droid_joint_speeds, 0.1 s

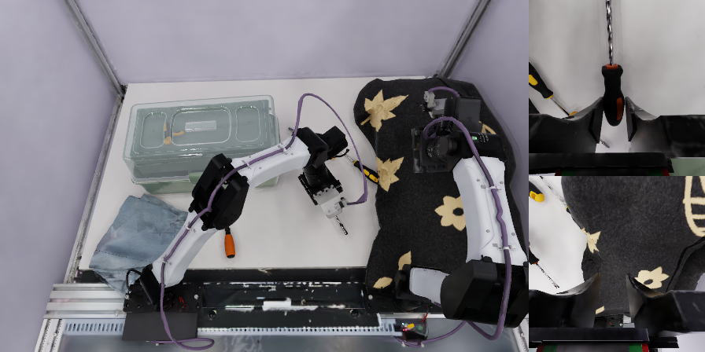R joints -9 70 68 -55 0 -10, 278 -351 215, 55 -8 -83, 0 -99 10, 41. L joints -53 138 120 -63 15 103, 304 -111 48, -12 -28 -95, -41 89 -21, 31. Camera -175 10 948, 50 4 -86, 1 -100 -4

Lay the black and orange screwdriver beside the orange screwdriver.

[0.00, 0.00, 0.00, 0.00, 0.00, 0.00, 0.51, -0.09, -0.38, -0.53, 0.15, -0.11, -0.66, 1.00]
